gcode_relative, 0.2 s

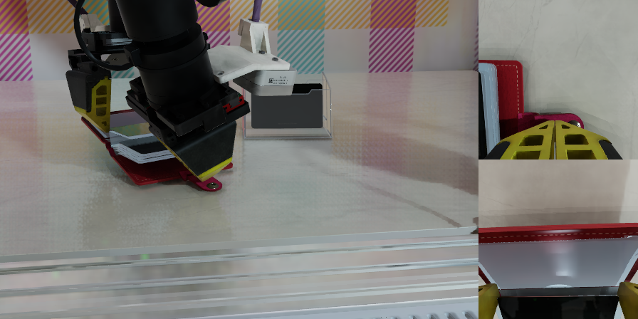R 284 68 43, -6 -3 -100, 42 -91 0, 84. L 175 17 18, 30 -24 -92, -89 -41 -18, 0. Camera -373 65 197, 94 -14 -30, -14 -99 0

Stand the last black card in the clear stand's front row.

T1 G91 G1 X5.6 Y3.0 Z-0.5 A0.5 B-0.6 C0.0 S79.6
